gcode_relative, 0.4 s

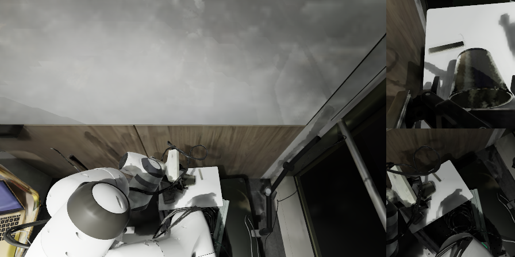R 320 29 83, 1 -68 -74, -100 -2 0, 88. Camera -2 6 1054, 54 -1 -84, -2 -100 0

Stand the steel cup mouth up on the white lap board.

G91 G1 X-0.5 Y0.1 Z-0.2 A0.0 B-0.1 C-0.1 S47.9
